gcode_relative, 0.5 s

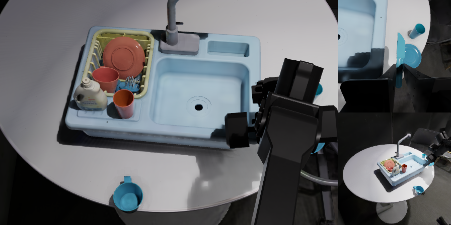R 513 -168 121, 50 -19 -85, -1 -98 22, 11. Camera 143 17 799, 50 3 -86, 4 -100 -1

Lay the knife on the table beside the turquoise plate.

G91 G1 X-28.3 Y-6.1 Z-64.9 A5.3 B-1.2 C8.0 S5.5
